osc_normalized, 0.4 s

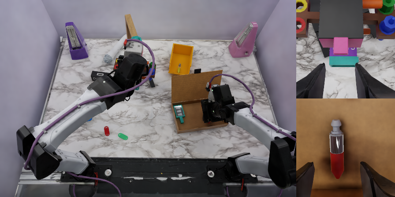R 248 -235 36, 48 9 -87, 19 -98 0, 45. L 322 113 278, 89 -6 -46, -10 -99 -5, 29. Camera -175 60 936, 50 -1 -87, 0 -100 1

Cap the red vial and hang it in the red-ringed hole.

[-0.001, -0.002, -0.067, 0.006, -0.017, 0.000, -0.05, 0.000, 0.000, 0.000, 0.000, 0.000, 0.000, 0.31]
